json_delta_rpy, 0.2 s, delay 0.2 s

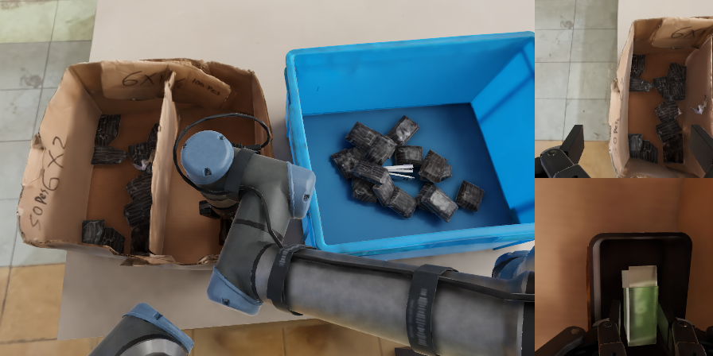R 353 86 47, 0 -13 -99, 2 -99 13, 33. L 371 417 425, 48 2 -88, 0 -100 -2, 88. Camera 117 77 836, 38 -7 -92, -8 -100 4

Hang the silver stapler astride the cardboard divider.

{"right": {"position": {"x": 0.5, "y": 0.9, "z": 12.3}, "rotation": {"roll": -0.1, "pitch": 0.0, "yaw": 0.0}}}
